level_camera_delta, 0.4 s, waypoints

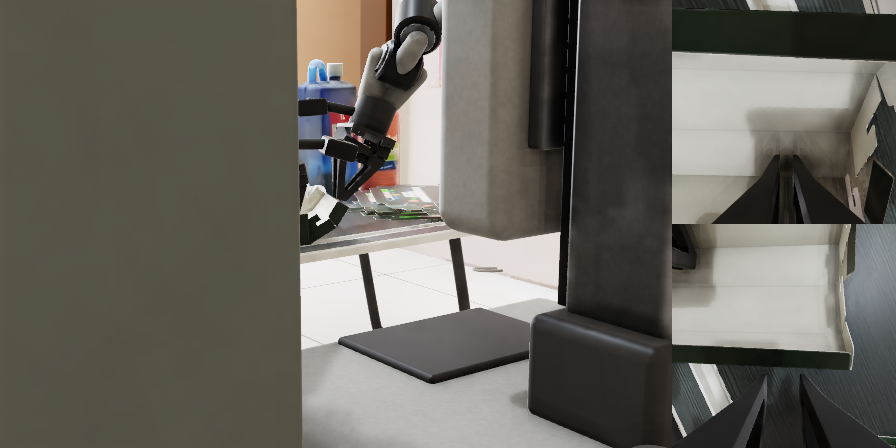R 9 197 1305, -37 91 -16, -22 8 97, 21. L -65 232 1203, 18 98 6, 23 2 -97, 8. Camera 247, 0 18 98, 100 0 0

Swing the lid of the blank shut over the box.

R499504502502500500501 L499504498500501501499
